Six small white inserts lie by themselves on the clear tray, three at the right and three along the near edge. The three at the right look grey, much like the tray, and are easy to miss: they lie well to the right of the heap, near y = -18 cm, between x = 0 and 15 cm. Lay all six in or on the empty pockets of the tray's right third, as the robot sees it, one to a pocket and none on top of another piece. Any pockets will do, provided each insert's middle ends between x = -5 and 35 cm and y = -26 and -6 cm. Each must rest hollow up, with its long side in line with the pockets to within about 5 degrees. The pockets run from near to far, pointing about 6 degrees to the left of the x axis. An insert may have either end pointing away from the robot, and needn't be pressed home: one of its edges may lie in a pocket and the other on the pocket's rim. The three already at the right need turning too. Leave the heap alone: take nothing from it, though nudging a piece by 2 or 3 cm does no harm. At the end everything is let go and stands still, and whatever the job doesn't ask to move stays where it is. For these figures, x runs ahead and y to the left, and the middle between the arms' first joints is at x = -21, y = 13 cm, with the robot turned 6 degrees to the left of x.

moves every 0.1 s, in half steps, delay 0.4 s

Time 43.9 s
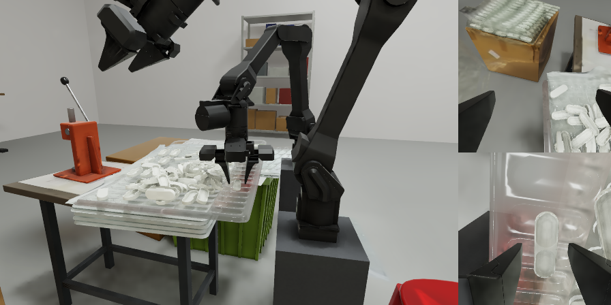C515 R508564414502600502400502509038 L451496376427566517521498598086

hold
hold
R500492498
R500484500
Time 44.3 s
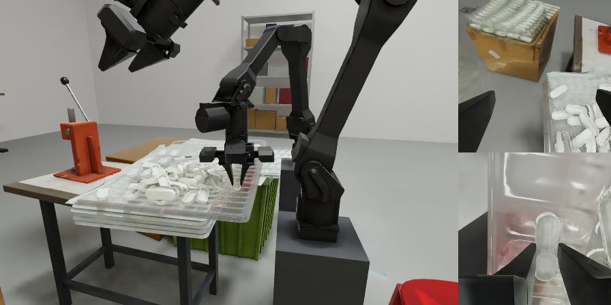C515 R508565414502600502400502509016 L451496376427566517521498598086

R498466500
R500454500
R500470498
R500490500
hold
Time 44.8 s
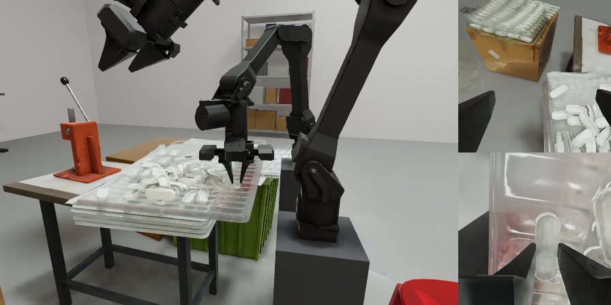C515 R507562414502600501400502509016 L451496376427566517521498598086

hold
hold
R501494510500506500500
R505490520500510500500
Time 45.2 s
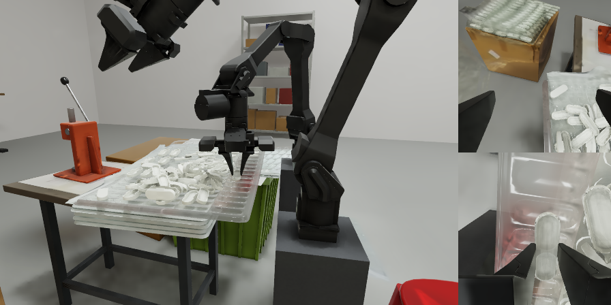C515 R507558414502600502400502509016 L451496376427566517521498598086

R508486543502526502500
R513486561504538501500
R519490588504554501500
R521496606505564503500
R523498620507572503500
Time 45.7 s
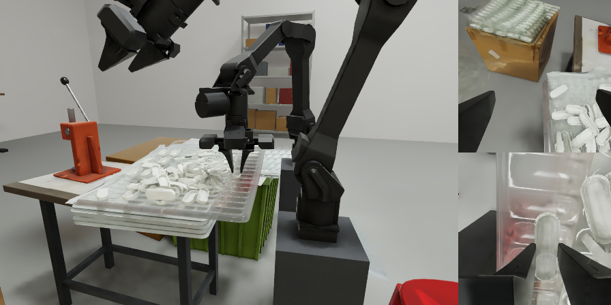C515 R508556417502600502401502515016 L451496376427566517521498598086

R526496626508574503500
R527492628507576503500
R527492628507576503500
R527490628507576503500
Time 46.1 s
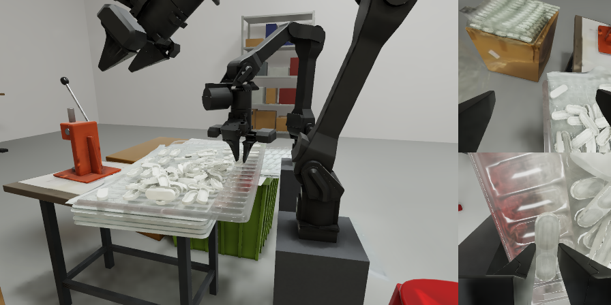C515 R511554434501600504414498551016 L451496376427566517521498598086

R529488627509576505500
R528486621508574503500
R527486617507570503500
R522502598505558503500
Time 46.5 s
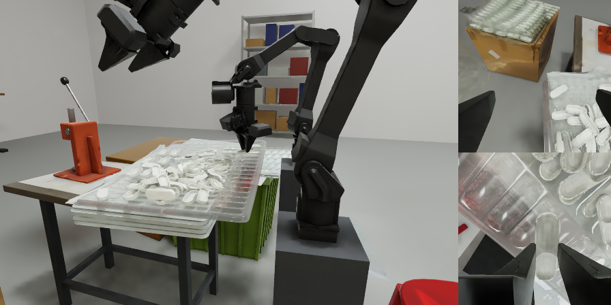C515 R515552459502600509452493587016 L451496376427566517521498598086

R518522580505546503500
R509528551504530501500
R507528531502520500500
R502524514500508500500
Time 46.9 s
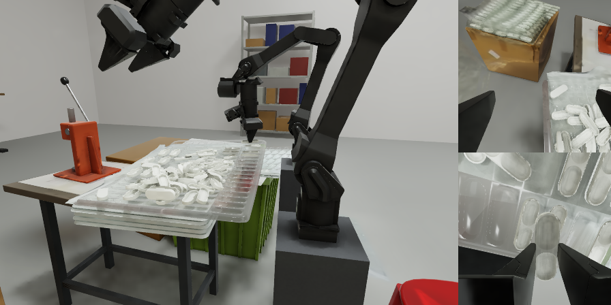C515 R520550483505599512500488599016 L451496376427566517521498598086

R503522504
R500516500
R502514500
R500508500
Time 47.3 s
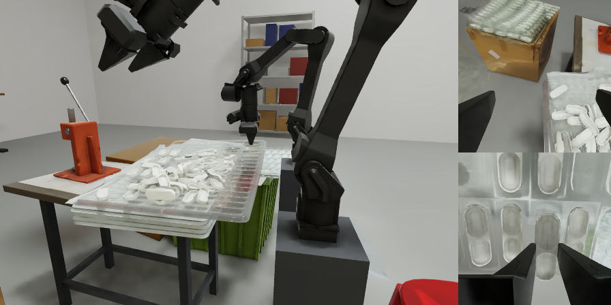C515 R521555493507599513520485597016 L451496376427566517521498598086

hold
hold
hold
R500500500500500500512
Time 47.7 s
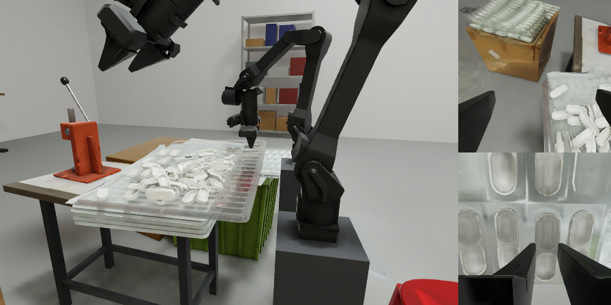C515 R521558493507599513520485597016 L451496376427566517521498598086

R500500500500500500512
R502440498500500500507
R502380498
R484360500497500507540
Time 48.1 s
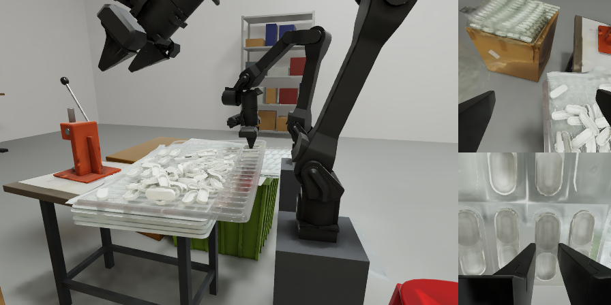C515 R521559493507599513520485597018 L451496376427566517521498598086

R468374503494500513540
R439392509491500523533
R425406511488498528511
R431432510488498526500
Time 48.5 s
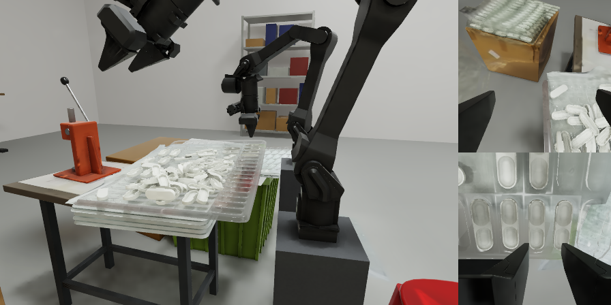C515 R521544493507599513520486597034 L451496376427566517521498598086

R447448508491500520500
R472476504495500509500
R490492501
hold
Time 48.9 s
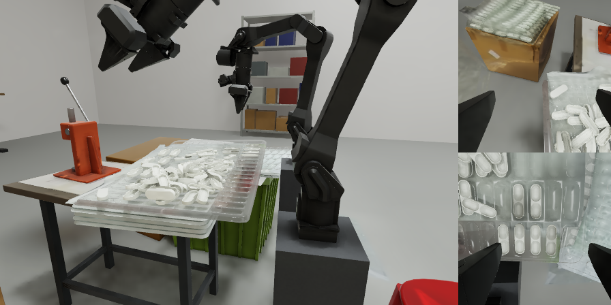C515 R509523495490599506522496598073 L451496376427566517521498598086

hold
hold
hold
hold
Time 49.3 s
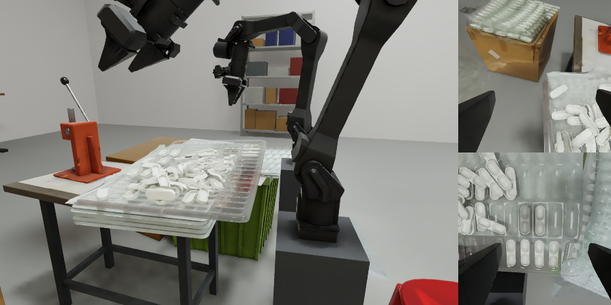C515 R504518496484599503521500598073 L451496376427566517521498598086

hold
hold
hold
hold
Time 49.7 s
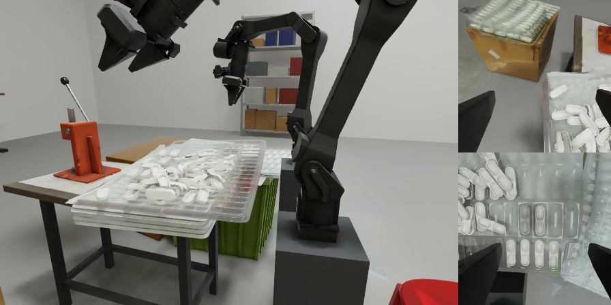C515 R504518496484599503521500598073 L451496376427566517521498598086

hold
hold
hold
hold
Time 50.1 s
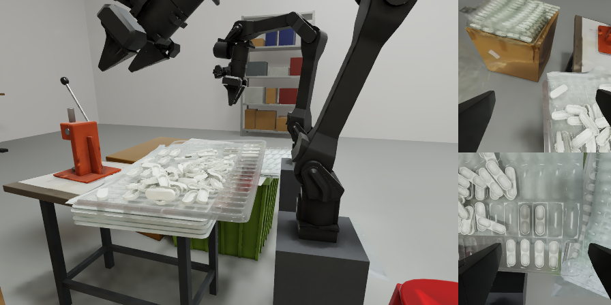C515 R504518496484599503521500598073 L451496376427566517521498598086

done
